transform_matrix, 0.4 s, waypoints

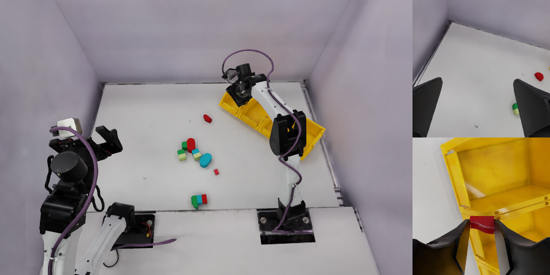R 521 -169 120, 52 14 -84, 57 -79 22, 30. L 190 323 367, 98 16 -13, 18 -97 18, 95. Camera -171 6 947, 51 -1 -86, -2 -100 0
right matrix: 0.635 0.569 0.522 0.521 0.596 -0.791 0.137 -0.169 0.491 0.225 -0.842 0.120; gripper: 0.030
left matrix: 0.094 0.181 0.979 0.190 0.195 -0.968 0.160 0.323 0.976 0.176 -0.126 0.367; gripper: 0.095

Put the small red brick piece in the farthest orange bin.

right matrix: 0.525 0.572 0.631 0.612 0.645 -0.750 0.143 -0.171 0.555 0.332 -0.763 0.088; gripper: 0.000
left matrix: 0.093 0.180 0.979 0.190 0.195 -0.968 0.160 0.323 0.976 0.176 -0.125 0.367
